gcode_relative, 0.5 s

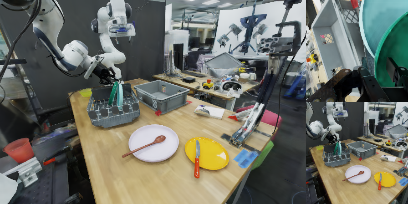R 559 404 215, 64 -37 -68, -59 34 -74, 36. Camera 293 -439 447, 51 75 -43, 81 -58 -5

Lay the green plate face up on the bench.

G91 G1 X-0.1 Y0.8 Z-0.1 A0.0 B0.0 C0.0 S36.5
